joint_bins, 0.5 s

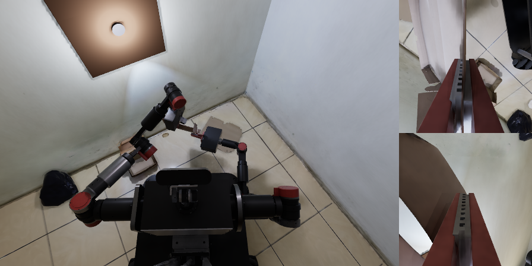R joints 115 -102 -81 -69 70 75 94, 455 -12 393, 33 94 -9, -94 34 0, 0. L joints -162 -122 124 -61 -32 131 48, 427 66 545, -1 0 -100, -94 34 1, 1. Camera -129 -40 1490, 48 -1 -88, -2 -100 0

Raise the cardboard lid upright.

145 132 131 139 128 130 133 0 128 128 128 128 128 128 128 0
